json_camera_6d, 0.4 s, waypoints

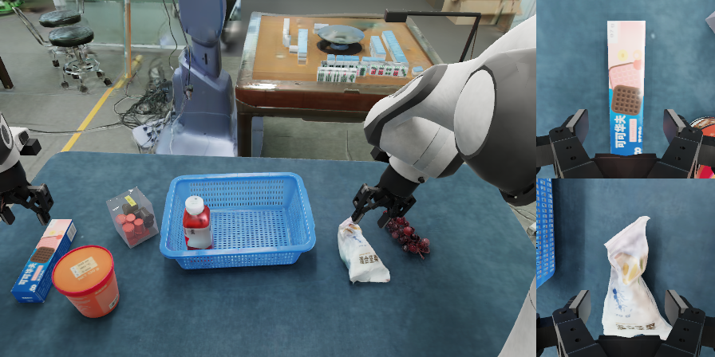R 237 98 901, -37 75 55, 91 18 37, 65. L -517 86 826, -2 76 66, 100 2 1, 66. Camera 771, 2 -75 -66
{"right": {"position": [0.237, 0.098, 0.901], "rotation": [-0.179, -0.641, 0.746, 0.912, 0.176, 0.370], "gripper": 0.065}, "left": {"position": [-0.517, 0.086, 0.826], "rotation": [0.008, -0.655, 0.755, 1.000, 0.018, 0.006], "gripper": 0.066}}

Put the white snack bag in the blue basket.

{"right": {"position": [0.208, 0.155, 0.944], "rotation": [-0.179, -0.648, 0.740, 0.906, 0.186, 0.381], "gripper": 0.066}, "left": {"position": [-0.517, 0.086, 0.826], "rotation": [0.008, -0.657, 0.754, 1.000, 0.019, 0.006], "gripper": 0.066}}
